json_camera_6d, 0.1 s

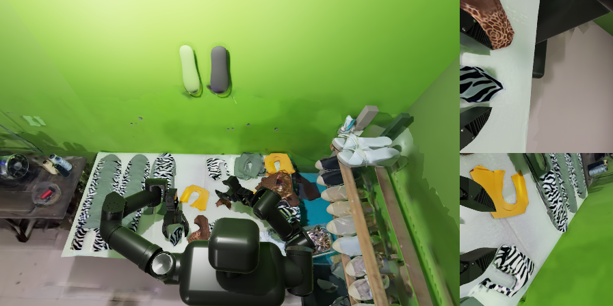R -51 186 1322, -66 -12 74, 60 -68 42, 55. L -272 435 1250, 5 96 28, -100 6 -4, 82. Camera 1328, 1 -52 -85
{"right": {"position": [-0.051, 0.186, 1.322], "rotation": [-0.452, -0.725, -0.520, 0.602, -0.678, 0.422], "gripper": 0.055}, "left": {"position": [-0.272, 0.435, 1.250], "rotation": [0.053, 0.276, -0.960, -0.997, 0.064, -0.037], "gripper": 0.082}}

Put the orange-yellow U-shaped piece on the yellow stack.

{"right": {"position": [-0.117, 0.190, 1.352], "rotation": [-0.529, -0.689, -0.496, 0.516, -0.725, 0.457], "gripper": 0.053}, "left": {"position": [-0.283, 0.445, 1.265], "rotation": [0.048, 0.265, -0.963, -0.998, 0.057, -0.034], "gripper": 0.081}}
